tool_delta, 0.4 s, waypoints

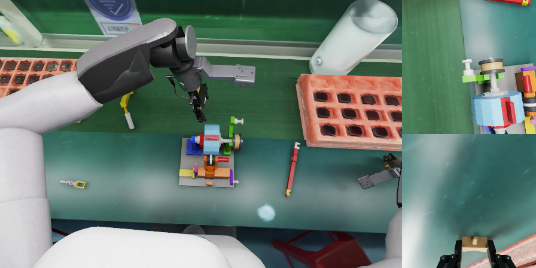R 740 820 158, 48 86 20, -38 0 92, 31. L 11 583 291, 24 97 -1, -13 2 -99, 69. Camera 841, 0 94 33, 100 0 0

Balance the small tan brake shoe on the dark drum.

R431500388500500500484 L500500500500500500501
